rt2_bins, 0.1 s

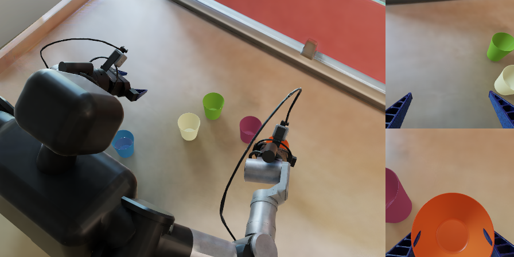R 563 -291 74, 72 17 -67, 23 -97 0, 74. L 438 201 209, 77 -18 -61, -19 -98 5, 103. Camera -126 -432 1300, 42 29 -86, 57 -82 0

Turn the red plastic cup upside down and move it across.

0 129 128 141 135 130 125 82 128 122 128 120 131 127 0
